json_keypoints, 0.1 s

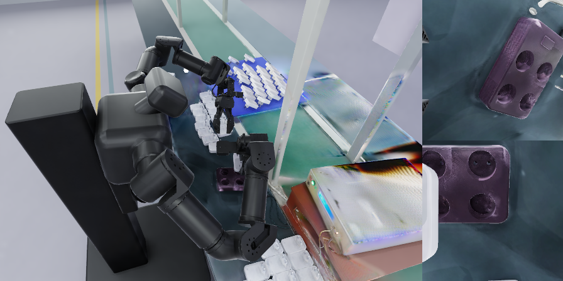R 354 0 144, 6 37 -93, 22 90 37, 82. L 349 232 120, -21 -60 -77, -93 -11 34, 54. Camera 22 -679 1002, 20 69 -70, 96 -28 0
{"right": {"points": [347.0, -44.7, 255.1, 342.3, -46.2, 124.8, 365.1, 45.7, 162.9]}, "left": {"points": [374.4, 303.9, 212.0, 314.2, 227.6, 132.5, 383.2, 235.6, 107.0]}}

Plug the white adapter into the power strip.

{"right": {"points": [349.3, -37.5, 251.6, 344.4, -44.4, 123.7, 365.0, 39.4, 150.2]}, "left": {"points": [370.3, 304.5, 211.0, 311.6, 238.0, 122.1, 383.4, 241.8, 102.9]}}
